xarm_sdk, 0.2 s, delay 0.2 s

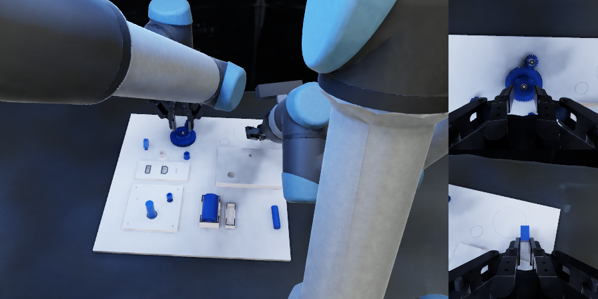R 512 -141 55, 56 8 -83, 10 -99 -2, 11. L 562 50 59, 0 -1 -100, -13 -99 1, 28. Camera -101 42 717, 65 -9 -75, -12 -99 2
right.set_servo_cartesian([511.8, -141.0, 54.7, -178.4, -34.3, 5.0])
right.set_gripper_position(111)
left.set_servo_cartesian([562.3, 50.2, 58.8, 179.2, -0.3, -7.3])
left.set_gripper_position(284)

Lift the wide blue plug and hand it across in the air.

right.set_servo_cartesian([517.5, -90.9, 73.1, -178.4, -43.9, 31.3])
right.set_gripper_position(1)
left.set_servo_cartesian([562.2, 50.0, 58.7, 179.2, -0.3, -7.3])
left.set_gripper_position(287)
